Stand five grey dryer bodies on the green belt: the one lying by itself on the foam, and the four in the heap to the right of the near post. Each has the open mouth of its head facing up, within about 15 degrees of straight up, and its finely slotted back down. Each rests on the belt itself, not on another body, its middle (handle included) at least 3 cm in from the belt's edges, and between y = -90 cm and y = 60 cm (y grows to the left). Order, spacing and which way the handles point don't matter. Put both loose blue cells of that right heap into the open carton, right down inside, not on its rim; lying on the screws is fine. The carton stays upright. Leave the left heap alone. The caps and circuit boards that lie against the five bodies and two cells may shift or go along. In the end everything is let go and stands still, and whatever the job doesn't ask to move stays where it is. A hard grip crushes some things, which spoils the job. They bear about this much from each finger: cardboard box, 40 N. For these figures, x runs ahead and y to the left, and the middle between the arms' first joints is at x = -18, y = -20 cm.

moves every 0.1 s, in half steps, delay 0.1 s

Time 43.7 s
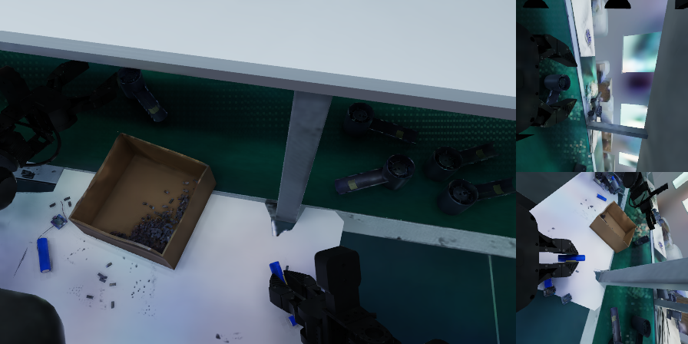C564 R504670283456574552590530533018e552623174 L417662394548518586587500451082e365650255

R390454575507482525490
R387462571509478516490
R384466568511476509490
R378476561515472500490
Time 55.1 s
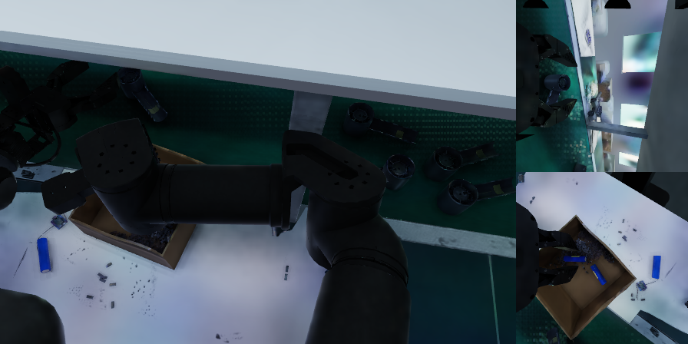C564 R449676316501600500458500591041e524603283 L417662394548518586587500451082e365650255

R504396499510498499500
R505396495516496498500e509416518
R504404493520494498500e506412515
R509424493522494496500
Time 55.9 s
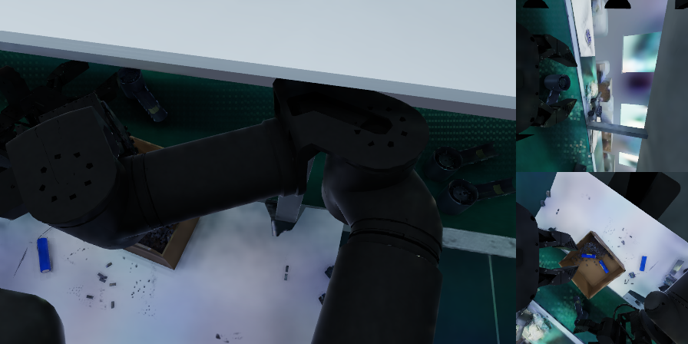C564 R450649313503598518454485587041e525583287 L417662394548518586587500451082e365650255

hold
hold
hold
hold
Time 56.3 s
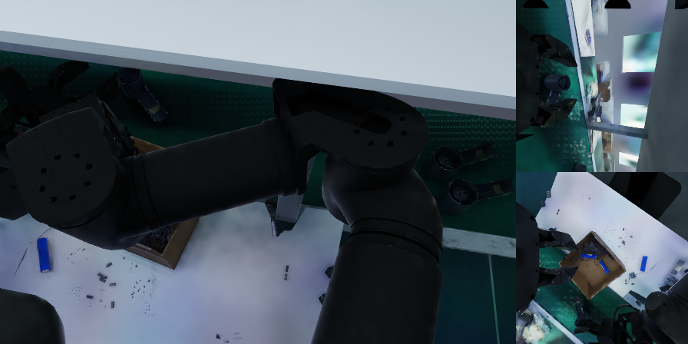C564 R450649313503598518454485587041e525583287 L417662394548518586587500451082e365650255

hold
hold
hold
hold
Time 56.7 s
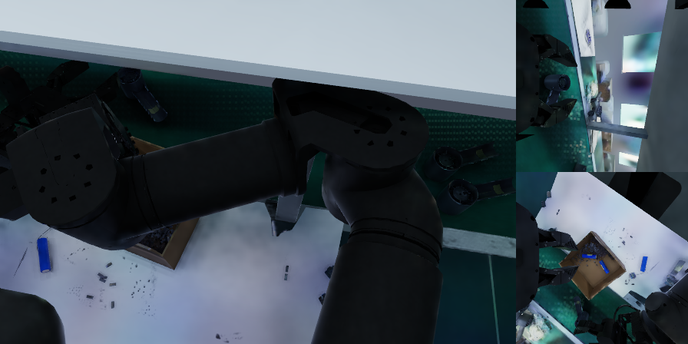C564 R450649313503598518454485587041e525583287 L417662394548518586587500451082e365650255

hold
hold
hold
hold
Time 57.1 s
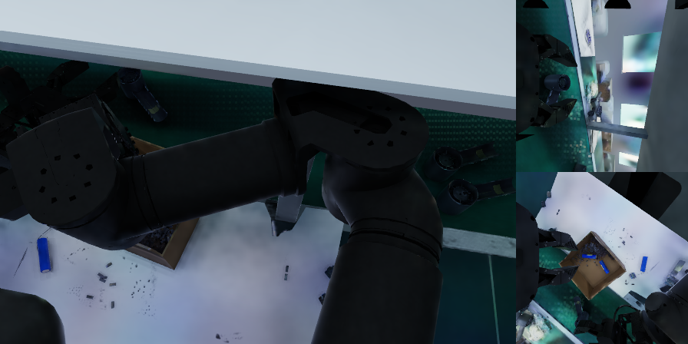C564 R450649313503598518454486587041e525583287 L417662394548518586587500451082e365650255

done
